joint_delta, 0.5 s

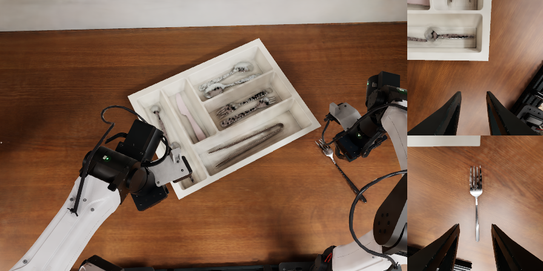R joints -16 100 72 -63 1 -43, 293 -338 95, -3 -1 -100, 45 -89 -1, 44. L joints -26 71 56 -64 6 38, 202 135 137, 8 -18 -98, -90 -44 0, 35. Camera 27 35 894, 37 -2 -93, -3 -100 0

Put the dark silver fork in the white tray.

R476473474511492453501 L500500500500500500501
